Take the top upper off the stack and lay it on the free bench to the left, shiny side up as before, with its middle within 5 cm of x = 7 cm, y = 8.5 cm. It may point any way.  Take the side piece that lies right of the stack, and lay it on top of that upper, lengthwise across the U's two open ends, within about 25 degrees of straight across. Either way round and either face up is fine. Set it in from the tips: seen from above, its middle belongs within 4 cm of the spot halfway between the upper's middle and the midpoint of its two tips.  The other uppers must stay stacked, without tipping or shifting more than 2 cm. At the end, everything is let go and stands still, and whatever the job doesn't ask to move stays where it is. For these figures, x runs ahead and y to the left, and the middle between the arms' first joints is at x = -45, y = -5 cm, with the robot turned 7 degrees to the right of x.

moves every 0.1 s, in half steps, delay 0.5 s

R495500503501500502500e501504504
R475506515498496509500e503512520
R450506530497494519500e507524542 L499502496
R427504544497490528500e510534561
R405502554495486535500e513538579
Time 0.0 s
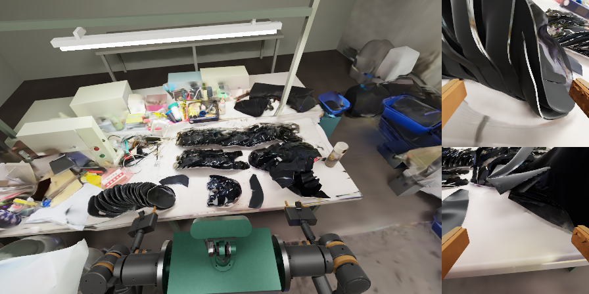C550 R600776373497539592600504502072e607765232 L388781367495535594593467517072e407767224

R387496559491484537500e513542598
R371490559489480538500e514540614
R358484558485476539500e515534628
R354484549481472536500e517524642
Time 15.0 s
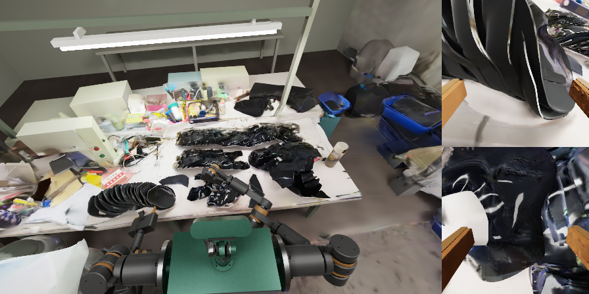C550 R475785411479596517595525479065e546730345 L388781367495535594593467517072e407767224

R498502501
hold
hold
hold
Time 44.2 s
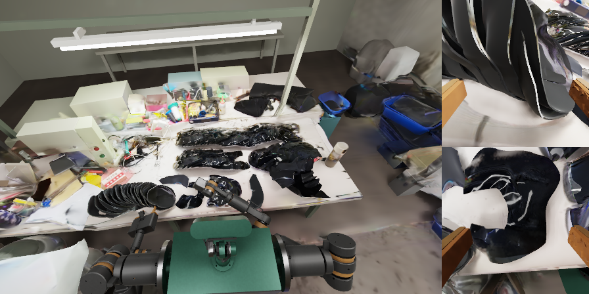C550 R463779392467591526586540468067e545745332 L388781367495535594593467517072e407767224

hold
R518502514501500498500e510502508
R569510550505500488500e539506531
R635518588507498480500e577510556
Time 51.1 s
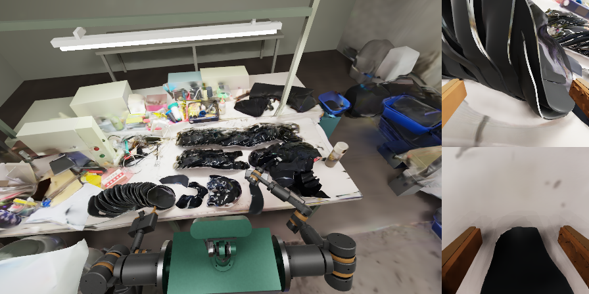C550 R552801426504594535597504477053e601753347 L388781367495535594593467517072e407767224

R498480494
R498480494
R500476492
R498474492
R498480494e492502500
R499492496e491504498
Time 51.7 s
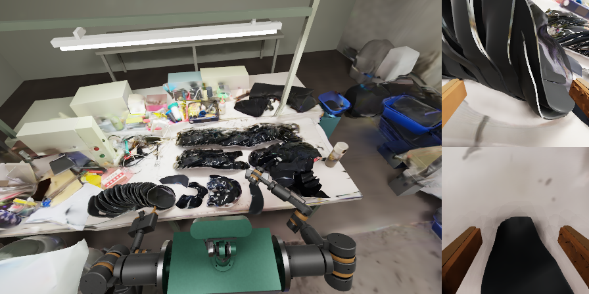C550 R552798424505594534597504477053e602753348 L388781367495535594593467517072e407767224

R498498499
hold
hold
R496502493497500505500e505504495
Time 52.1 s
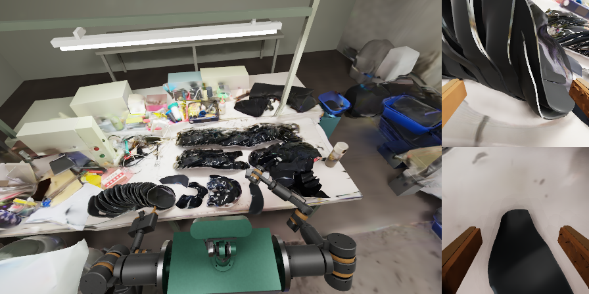C550 R552793423505594535597503477053e602752348 L388781367495535594593467517072e407767224

R488506472495498520500e522518480
R482502447493498537500e545536459
R485490427492498548500e561546441
R491470418495498551500e570548428
R504450412497500552500e576544418
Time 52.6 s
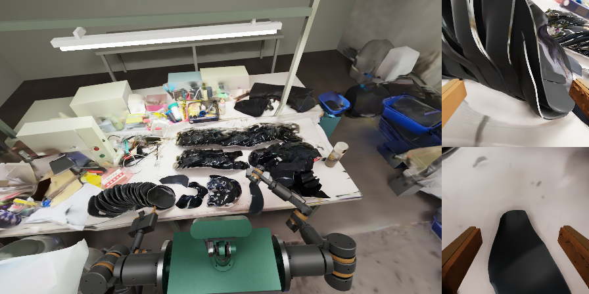C550 R552792422504594534597504476053e602754347 L388781367495535594593467517072e407767224

R512436412501500549500e572538413
R523434424504502540500e566526421
R521442437506500530500e549518435
R515464461502500516500e527508462
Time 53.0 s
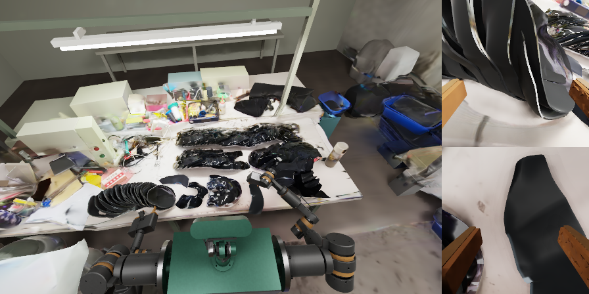C550 R548790409475592529592532478053e611760338 L388781367495535594593467517072e407767224

R507488486e511502487
hold
hold
hold
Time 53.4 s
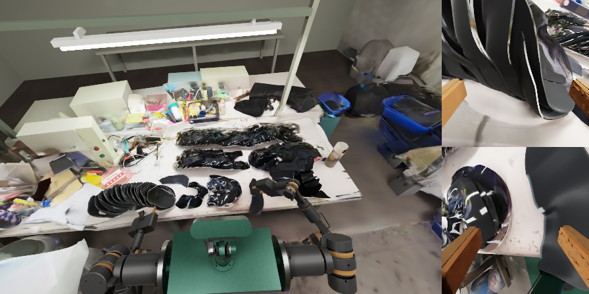C550 R550776392445578530576561479053e625768322 L388781367495535594593467517072e407767224

hold
R497504495501498502500e502504491
R489516480499494511500e507512465
R481532459497492521500e513522432
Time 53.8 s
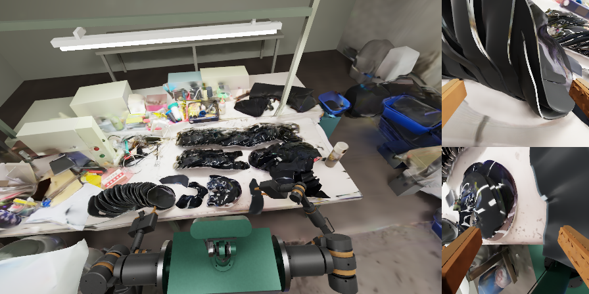C550 R552773388442575531573565479053e628769317 L388781367495535594593467517072e407767224

R479540444499492529500e517526400
R483544434499496535500e522522378
R492542432500502537500e523512361
R510538437501510535500e524500355
R529536445502518531500e524486355
R545534451502524524500e523472361
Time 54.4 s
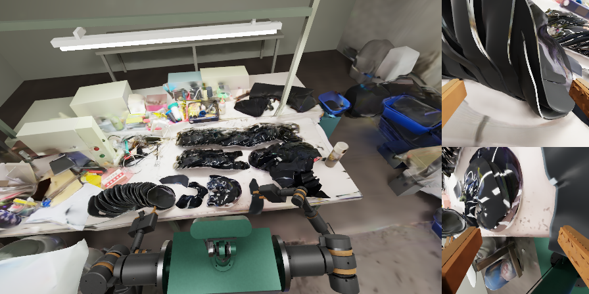C550 R548777382431567528565574482053e630771307 L388781367495535594593467517072e407767224

R555534457503526518500e521464375
R555530467503526512500e517462398
R549526473500520506500e514466426
R530518482498512501500e508478459
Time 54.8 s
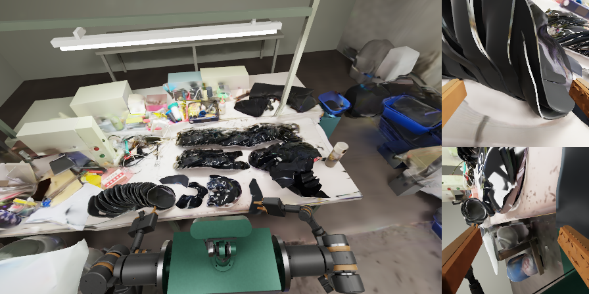C550 R548784370417545532541589483053e635773278 L388781367495535594593467517072e407767224

R511508493e502492485
hold
hold
hold
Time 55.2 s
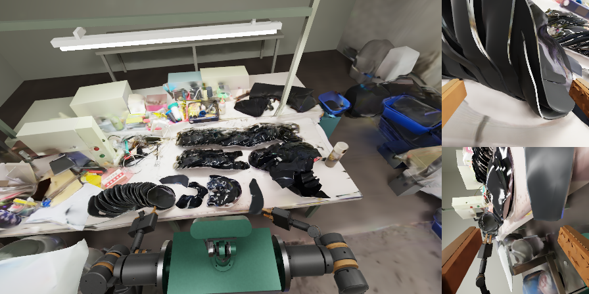C550 R559790362419533549526594479053e639766254 L388781367495535594593467517072e407767224

hold
R481524515e482516517
R439562545e447546549
R426564549e440548555
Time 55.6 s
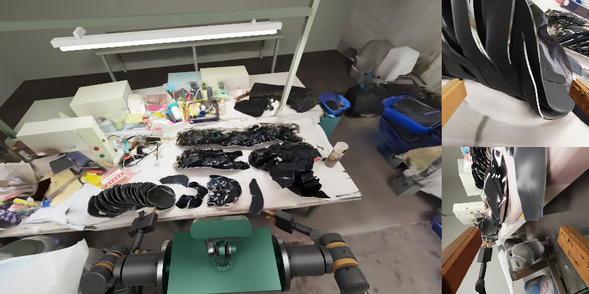C550 R562791361422533553525594478053e640764250 L388781367495535594593467517072e407767224

R459528523e468524529
R489502505
hold
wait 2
R501500502500500500495
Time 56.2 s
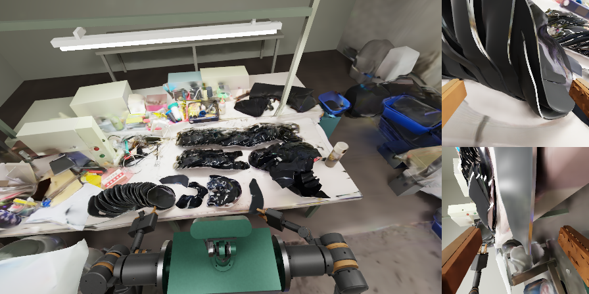C550 R552801367422533552525594478053e632771257 L388781367495535594593467517072e407767224

R500500500500500500495
R500500500500500500491
R500500500500500500491
R500498500500500500491
R500500500500500500491
R500500500500500500491
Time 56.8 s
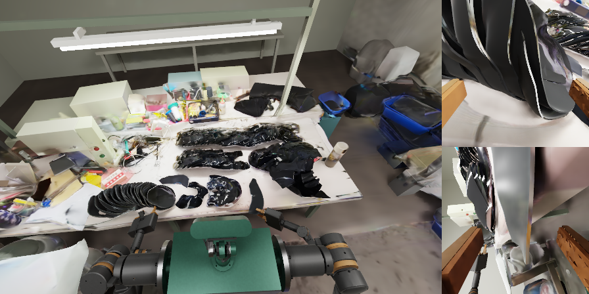C550 R551802368422533552525594478050e631771258 L388781367495535594593467517072e407767224

R500498500501500502491
R500500500500500500491
R500502500500500500491
R500500500501500502491
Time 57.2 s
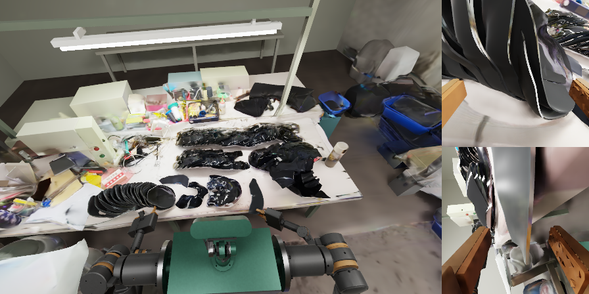C550 R551802368422533552525594478038e631771258 L388781367495535594593467517072e407767224

R500500500500500500491
R500500500500500500491
R500500500500500500492
R500500500500500500493
